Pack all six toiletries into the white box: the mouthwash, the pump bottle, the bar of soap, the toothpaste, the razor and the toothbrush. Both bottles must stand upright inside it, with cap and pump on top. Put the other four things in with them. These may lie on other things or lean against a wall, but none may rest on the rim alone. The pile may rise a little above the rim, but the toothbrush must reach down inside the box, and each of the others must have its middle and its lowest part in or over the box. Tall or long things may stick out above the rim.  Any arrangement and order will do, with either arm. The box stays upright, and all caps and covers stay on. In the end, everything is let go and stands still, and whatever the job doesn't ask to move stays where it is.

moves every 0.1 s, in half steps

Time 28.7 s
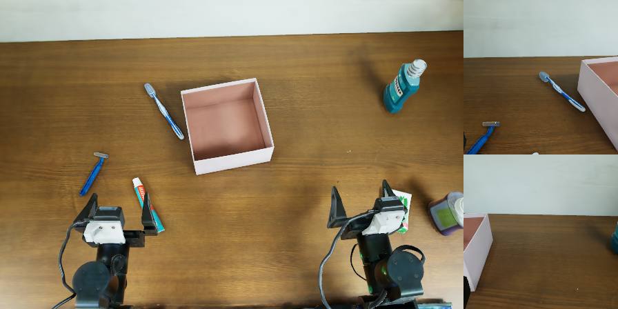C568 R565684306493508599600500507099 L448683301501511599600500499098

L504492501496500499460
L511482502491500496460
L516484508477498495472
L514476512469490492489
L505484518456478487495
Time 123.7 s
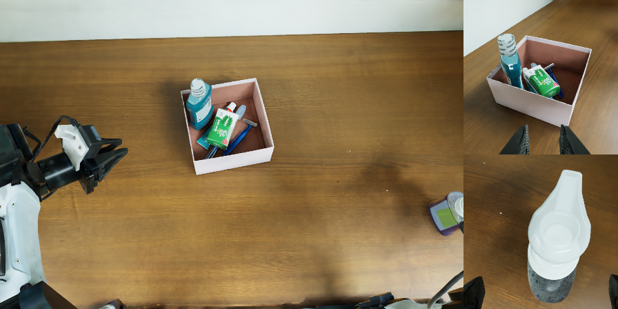C568 R627696291479567571595498530079 L452670321578534552555501416020

R482538548498508506500
R492518538499510504500
R493510532499508504500
R488508518499506504500
R483506508498504506500
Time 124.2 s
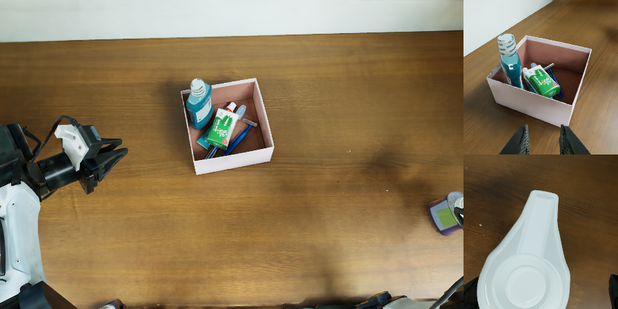C568 R629699298484566573597496526079 L452670321578534552555501416020

R479506503498502506500
R480504501
R480504501
R480504501
R484502502
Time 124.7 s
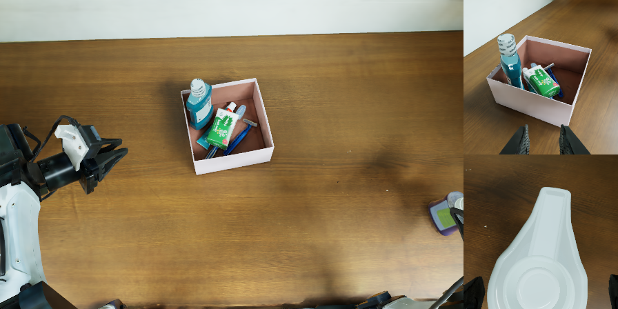C568 R627700298483566573597498525079 L452670321578534552555501416020

R492498502
hold
hold
hold
hold
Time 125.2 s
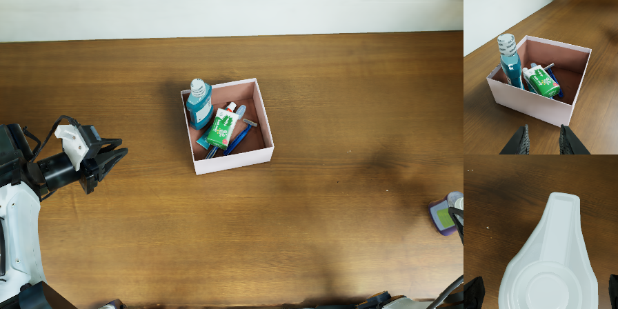C568 R626700298483566573597498525079 L452670321578534552555501416020

R500500500500500500460
R500500500500500500460
R500500500500500500474
R500500500500500500486
R500500500500500500486
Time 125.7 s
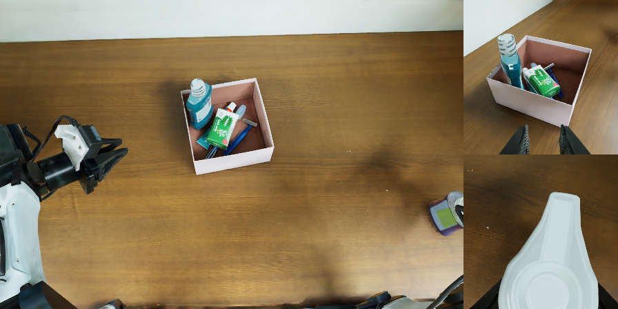C568 R626700298483566573597498525047 L452670321578534552555501416020

R500500500500500500486
R503476507502500494490
R505452511505498489490
R486434514505498489490
R469422518507500493490
R439406527506504494490
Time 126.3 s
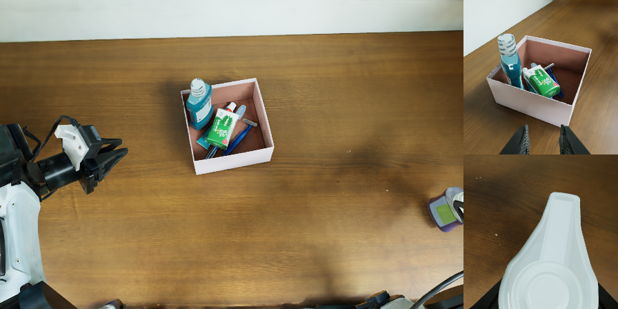C568 R622693300484567573596494527047 L452670321578534552555501416020

R414398532506510499490
R385408539504516505490
R370426541501524513490
R365456545496530517490
R368474547493538522490
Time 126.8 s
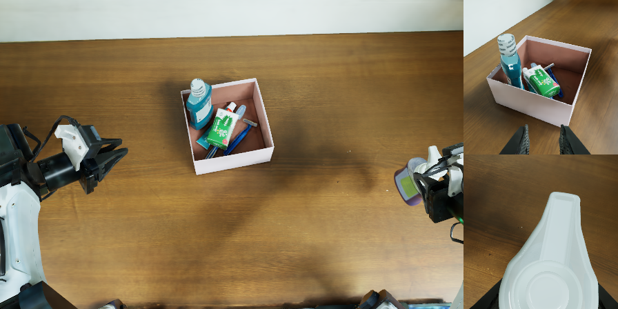C568 R596676309487563576595487527047 L452670321578534552555501416020

R379474557492546523490
R395462568494556520490
R409464572493566514490
R421462572496574509490
R432452582505582503490
